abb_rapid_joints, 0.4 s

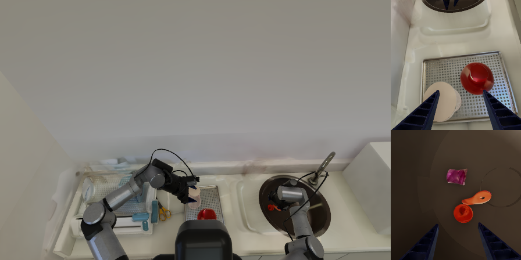R joints -35 -57 12 -63 -61 72 -48, 453 -475 -49, 32 -2 -95, -71 -67 -22, 59. L joints -84 62 -58 -96 115 62 131, 405 3 200, 1 -68 -74, -100 2 -4, 66. Camera -86 -21 1191, 69 1 -72, -2 -100 -3
T_ROB_R: MoveAbsJ [-34.8,-56.9,11.9,-63.4,-60.8,72.1,-48.0], vmax, fine, tool0;
T_ROB_R: g_MoveTo 58.6;
T_ROB_L: MoveAbsJ [-84.2,61.9,-58.5,-95.5,115.2,62.2,130.8], vmax, fine, tool0;
T_ROB_L: g_MoveTo 65.8;

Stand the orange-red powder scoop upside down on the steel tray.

T_ROB_R: MoveAbsJ [-36.3,-55.8,13.0,-60.0,-60.4,71.9,-50.0], vmax, fine, tool0;
T_ROB_R: g_MoveTo 58.5;
T_ROB_L: MoveAbsJ [-75.2,67.0,-55.1,-103.3,119.0,52.7,130.9], vmax, fine, tool0;
T_ROB_L: g_MoveTo 53.9;
